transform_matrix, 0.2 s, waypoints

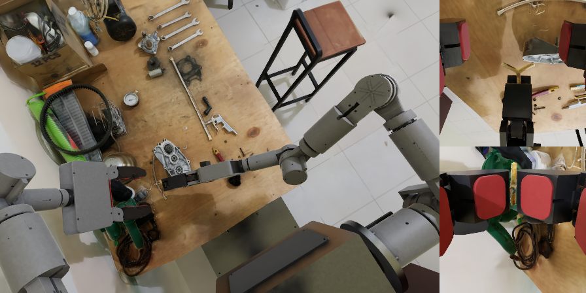R 404 194 153, 26 89 -37, -8 -36 -93, 2. L 422 271 177, -12 -32 -94, 94 -35 0, 106. Camera 292 40 1056, 15 -9 -98, -49 -87 1
right matrix: 0.961 -0.084 0.264 0.404 -0.276 -0.359 0.892 0.194 0.020 -0.930 -0.368 0.153; gripper: 0.002
left matrix: 0.327 0.938 -0.115 0.422 0.883 -0.347 -0.317 0.271 -0.337 0.002 -0.942 0.177; gripper: 0.106

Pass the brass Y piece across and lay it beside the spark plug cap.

right matrix: 0.966 -0.006 0.257 0.445 -0.224 -0.510 0.831 0.135 0.126 -0.860 -0.494 0.132; gripper: 0.000
left matrix: 0.331 0.936 -0.118 0.420 0.881 -0.351 -0.316 0.268 -0.338 0.000 -0.941 0.177
